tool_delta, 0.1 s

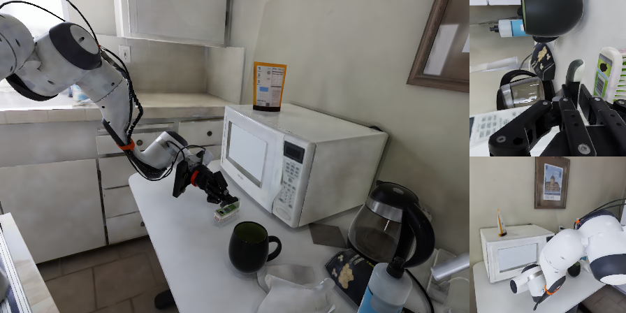R 20 445 710, 73 23 -65, -15 97 19, 16. Camera 526, 3 38 93, 100 -9 0

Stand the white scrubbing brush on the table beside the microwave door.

R489515509505501495485
